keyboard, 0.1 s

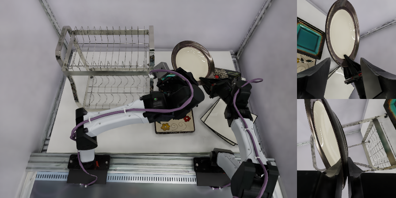R 247 695 500, -40 22 89, -1 97 -25, 6. L 130 577 424, 10 19 98, 69 -72 7, 56. Camera 968, 0 87 50, 100 0 0

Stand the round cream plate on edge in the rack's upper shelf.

R> r3 s2 i1 x6 L> a1 x1
